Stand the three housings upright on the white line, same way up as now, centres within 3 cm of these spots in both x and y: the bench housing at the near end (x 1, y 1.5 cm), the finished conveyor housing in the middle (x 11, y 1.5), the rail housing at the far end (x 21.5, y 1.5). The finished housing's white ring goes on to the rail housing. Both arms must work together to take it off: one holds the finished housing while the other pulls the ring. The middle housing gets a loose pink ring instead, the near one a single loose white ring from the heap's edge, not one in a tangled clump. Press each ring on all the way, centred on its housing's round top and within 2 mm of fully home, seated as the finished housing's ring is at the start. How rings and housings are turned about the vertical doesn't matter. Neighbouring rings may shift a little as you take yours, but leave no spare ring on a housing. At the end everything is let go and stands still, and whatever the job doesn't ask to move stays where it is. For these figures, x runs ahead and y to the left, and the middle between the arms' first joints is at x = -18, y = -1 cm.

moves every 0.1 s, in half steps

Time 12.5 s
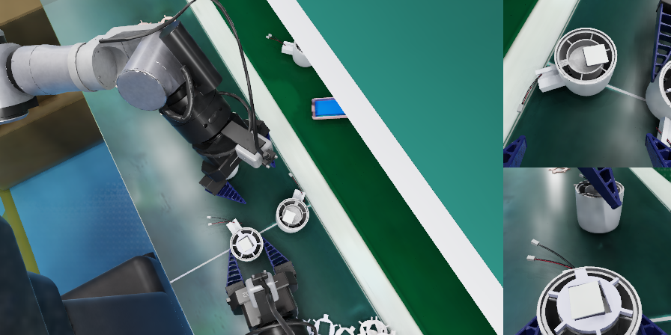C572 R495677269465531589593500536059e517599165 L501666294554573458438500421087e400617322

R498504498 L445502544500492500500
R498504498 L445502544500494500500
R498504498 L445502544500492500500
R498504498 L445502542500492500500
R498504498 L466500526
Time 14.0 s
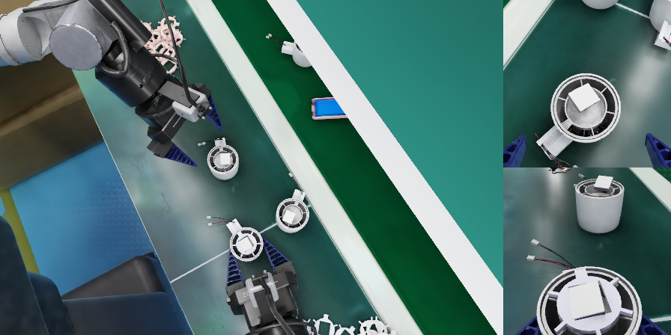C572 R495677269465531589593500537059e517599165 L478666312558573463447500415087e376608322

R498504498 L492502505502498500500
R498504498 L492502505
R498504498 L491500507
R498504498 L496498506
R498504498
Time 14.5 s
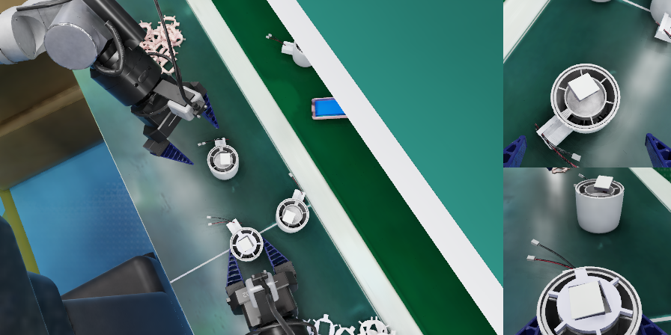C572 R495677269465531589593500537059e517599165 L477667313558573464447500415087e375607322

R498504498
R498504498
R498504498
R498504498
R498504498
R498504498
R498504498
R498504498
R498504498
R498504498
R498504498
R498504498
R498504498 L513516491
R498504498 L527532484
R498504498 L530534478
R498504498 L525528482
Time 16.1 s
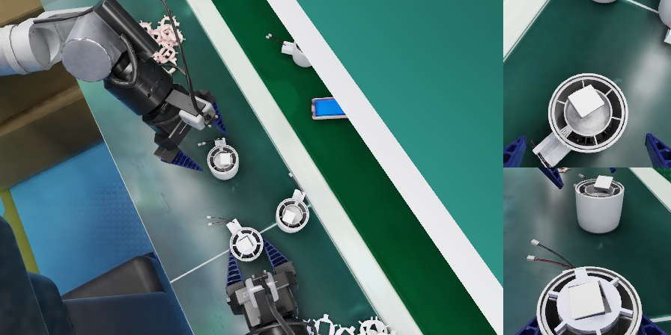C572 R495677269465531589593500537059e517599165 L481672311558573465447501415087e378610321

R498504498 L521526483
R498504498 L519524485
R498504498 L517522487e516504505
R498504498 L517520487e518502507
R498504498 L509514493500500500467
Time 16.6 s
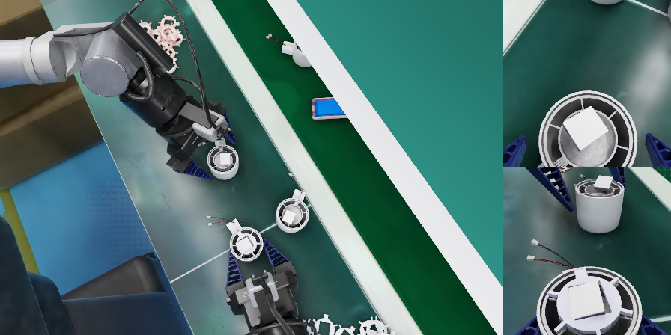C572 R495677269465531589593500537059e517599165 L485677309558573465448500415081e382612321

R498504498 L504506494498500500467
R498504498 L502502498500500500479
R498504498 L500500496500500500494
R498504498 L500500496500502500494
R498504498 L500500496500502500494
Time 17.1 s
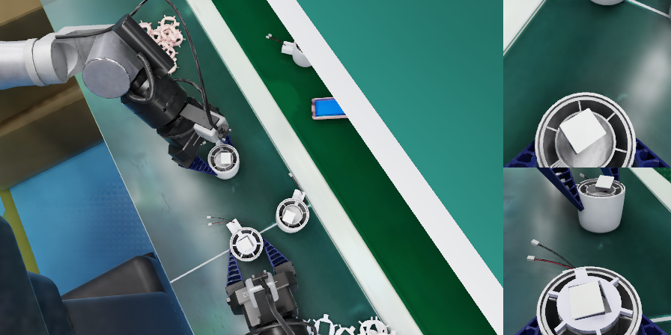C572 R495677269465531589593500537059e517599165 L486677308558573464448500415060e382613321

R498504498 L500500498500500500504
R498504498
R498504498 L500476498
R498504498 L500450498
R498504498 L502460504
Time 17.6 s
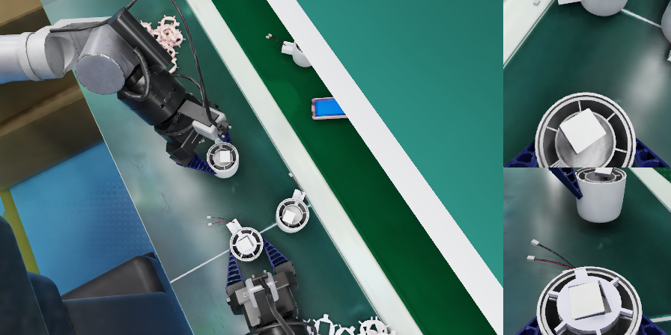C572 R495677269465531589593500537059e517599165 L486672308558573464448500415060e382611322

R498504498 L502486502
R498504498
R498504498
R498504498
R498504498
R498504498
R498504498
R498504498
R498504498
R498504498
R498504498
R498504498
R498504498 L485500479500506500500
R498504498 L473500460500512500500
R498504498 L464500445500514502500
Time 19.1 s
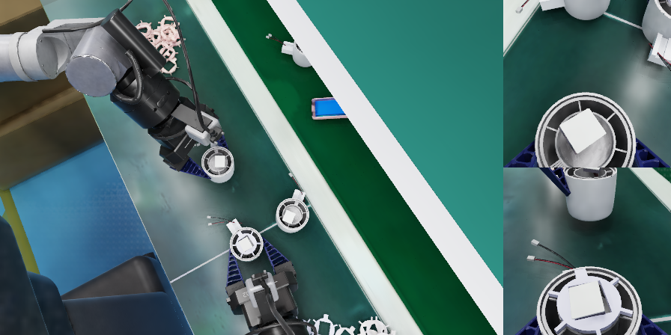C572 R495677269465531589593500537059e517599165 L482671303557573462444500417060e379610322

R498504498 L462502441500514502500
R498504498 L464502439500516500500
R498504498 L466502438500516500500
R498504498 L470500438500516500500
R498504498 L472500436500516500500
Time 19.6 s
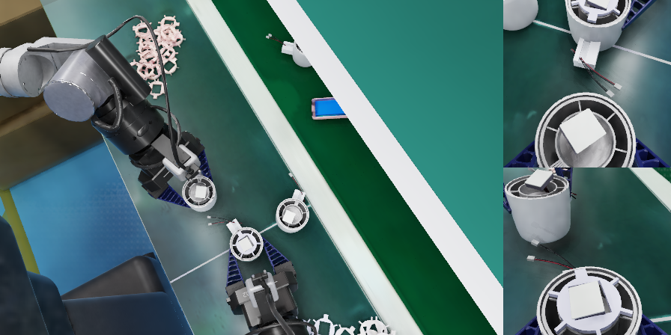C572 R495677269465531589593500537059e517599165 L474671289551573455434500425060e375610319

R498504498 L476502434500516500500
R498504498 L479502430498516500500e500500500
R498504498 L485500431498516500500e508504501
R498504498 L490500433500518498500
R498504498 L499498430500516498500
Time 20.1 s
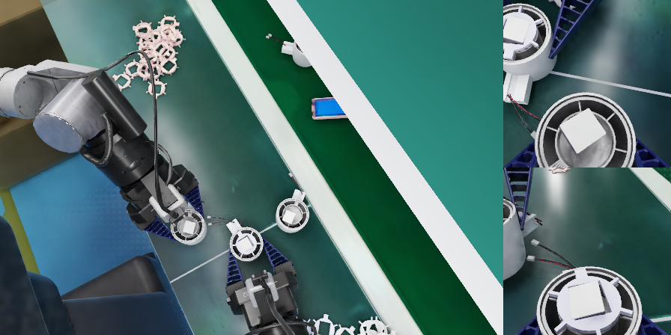C572 R495677269465531589593500537059e517599165 L470672272544573448424500435060e376611318

R498504498 L503498430500516500500
R498504498 L504496432500516500500
R498504498 L506498442500514498500
R498502498 L505498454500510498500
R498502498 L502506466500506500500
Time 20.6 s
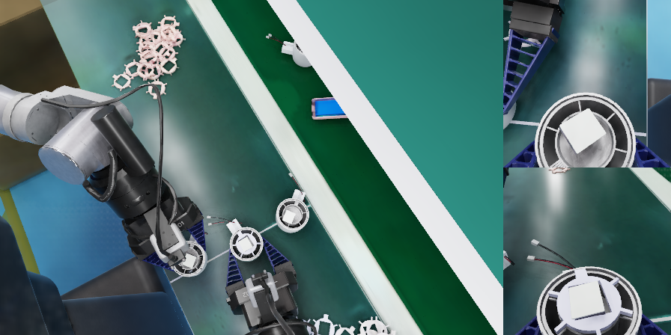C572 R495677269465531589593500537059e517599165 L471672259539573444418500443060e382617315

R498504498 L502512472500506500500
R498504498 L502514476
R498504498 L501510484500504500500
R498504498 L499510490
R498504498 L500512496
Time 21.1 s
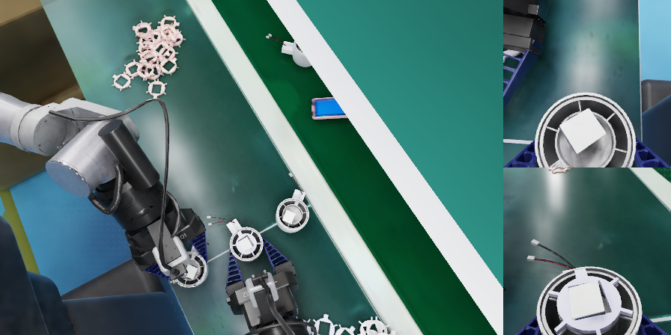C572 R495677269465531589593500537059e517599165 L471674255537573443416500445060e384620313

R498502498 L500512496
R498502498 L500512498
R498504498 L500512498
R498504498 L498512496
R498504498 L498510496
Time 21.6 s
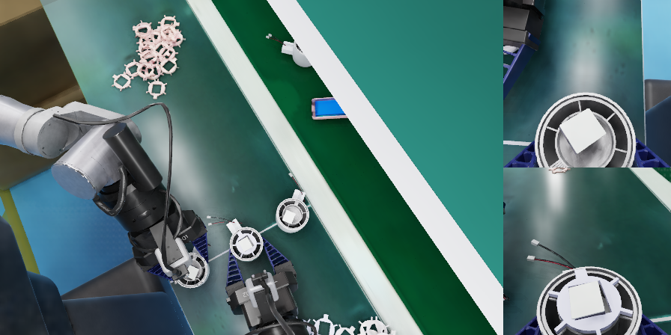C572 R495677269465531589593500536059e517599165 L471677255537573443416500445060e384620312

R498504498 L498506498
R498504498
R498502498
R498502498
R498504498
R498504498
R498504498
R498504498
R498502498
R498502498
R498504498
R498504498
R498504498
R498502498 L498500498500502500514
R498502498 L498500498500502500513
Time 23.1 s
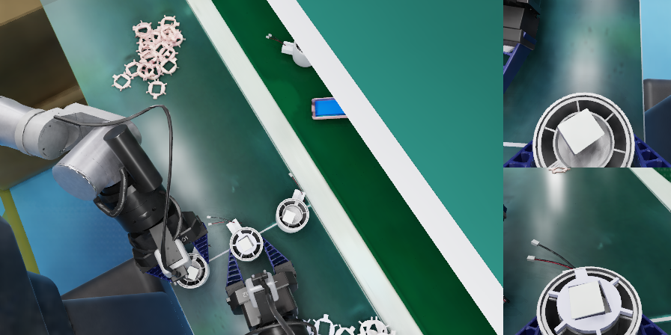C572 R495677269465531589593500536059e517599165 L471678254537573443416500446068e384620312

R498504498 L500498500500500500509
R498504498
R498504498
R498504498
R498502498 L493478520
R498502498 L482456535
R498504498 L481442549500500500478
